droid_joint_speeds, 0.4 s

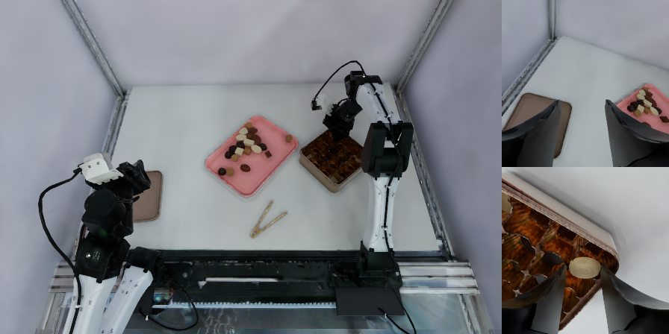R joints -1 138 124 -72 -23 -69, 476 -277 65, 7 38 -92, 94 -33 -7, 38. L joints -13 17 37 -23 -26 -13, 214 327 303, 97 23 -6, 23 -95 21, 54. Camera -171 -3 957, 50 3 -87, 0 -100 -3

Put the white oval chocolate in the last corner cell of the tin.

[0.00, -0.01, -0.03, 0.02, 0.00, 0.01, 0.41, 0.00, 0.00, 0.00, 0.00, 0.00, 0.00, 0.40]
